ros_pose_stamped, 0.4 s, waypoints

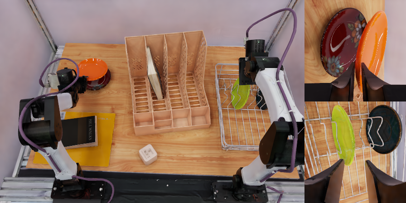R 383 -358 201, 54 -30 -79, -14 -96 26, 36. L 472 342 87, 82 14 -55, 57 -17 81, 7. Camera -172 8 961, 52 2 -86, 2 -100 -1
right_pose: {position: {x: 0.3834, y: -0.3583, z: 0.2013}, orientation: {x: 0.944, y: -0.031, z: 0.292, w: 0.147}}
right_gripper: {position: 0.0356}
left_pose: {position: {x: 0.4725, y: 0.3424, z: 0.0868}, orientation: {x: 0.651, y: 0.592, z: 0.400, w: 0.255}}
left_gripper: {position: 0.0067}

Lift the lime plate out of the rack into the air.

right_pose: {position: {x: 0.3883, y: -0.3624, z: 0.1819}, orientation: {x: 0.944, y: -0.032, z: 0.297, w: 0.141}}
right_gripper: {position: 0.0362}
left_pose: {position: {x: 0.4716, y: 0.3420, z: 0.0722}, orientation: {x: 0.651, y: 0.594, z: 0.400, w: 0.253}}
left_gripper: {position: 0.0000}
